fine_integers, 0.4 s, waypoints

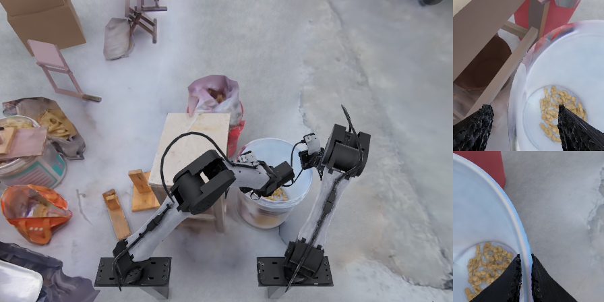R 478 -350 336, 69 30 -66, 36 -93 -5, 9. L 348 -106 400, 66 29 -70, 43 -90 4, 56. Camera -165 -41 1296, 57 0 -82, 0 -100 -1
47805,-34997,33644,-26565,-4687,-11915,896,34800,-10622,39954,-26967,-6319,-11550,5650

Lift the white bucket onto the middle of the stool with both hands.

46309,-37426,33381,-26773,-4755,-11515,0,34827,-10597,39987,-27012,-6326,-11578,5518
